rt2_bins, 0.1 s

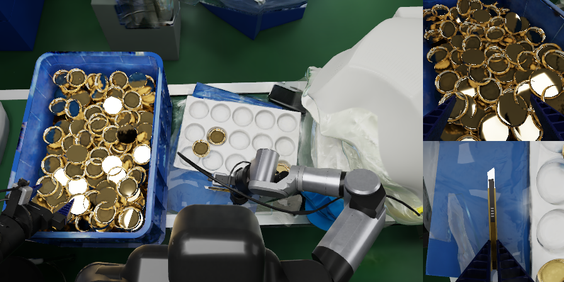R 320 -84 74, 5 33 -94, 99 -15 0, 10. L 243 415 342, 74 -31 -60, -39 -92 0, 103. Camera 26 -22 1304, 36 1 -93, 1 -100 -1

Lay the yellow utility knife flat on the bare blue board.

0 133 137 122 128 129 124 255 128 128 128 128 128 128 0
